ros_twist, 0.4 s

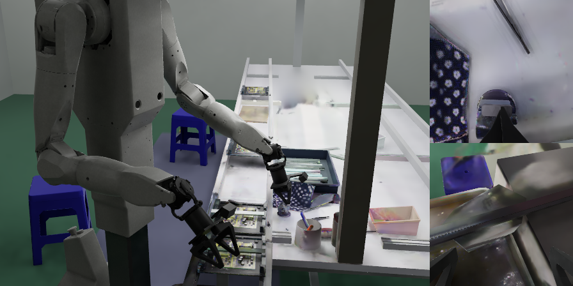R 592 -305 222, 77 -9 -64, 1 -99 15, 89. L 505 365 61, 33 7 -94, 21 -98 0, 0. Base. Head 23 57. Camera 1079 -1247 921, -46 82 -34, 87 49 0

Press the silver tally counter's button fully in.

right_twist: {linear: {x: 0.000, y: 0.000, z: 0.000}, angular: {x: 0.00, y: 0.00, z: 0.00}}
right_gripper: {position: 0.089}
left_twist: {linear: {x: 0.008, y: 0.023, z: 0.010}, angular: {x: 0.02, y: -0.02, z: 0.02}}
left_gripper: {position: 0.000}
cmd_vel: {linear: {x: 0.000, y: 0.000}, angular: {z: 0.000}}
head: {pan: 0.00, tilt: 0.00}
